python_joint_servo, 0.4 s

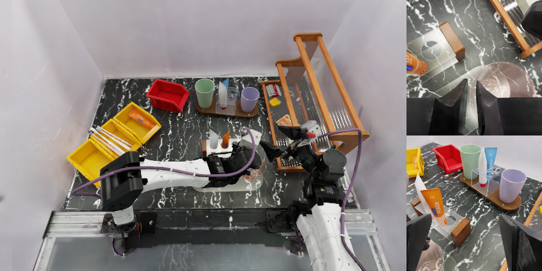R joints -6 27 15 15 -43 4, 245 -214 227, 80 60 5, 60 -80 -1, 90. L joints -73 104 72 -8 -33 -30, 206 -134 124, 70 -47 -54, -51 -86 9, 7. Camera -123 11 849, 51 2 -86, 0 -100 -2
right.servo_j([-0.101, 0.466, 0.271, 0.271, -0.748, 0.065])
right.gripper.move(0.090)
left.servo_j([-1.283, 1.819, 1.260, -0.132, -0.568, -0.531])
left.gripper.move(0.007)

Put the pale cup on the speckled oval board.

left.servo_j([-1.296, 1.845, 1.211, -0.014, -0.597, -0.546])
left.gripper.move(0.000)
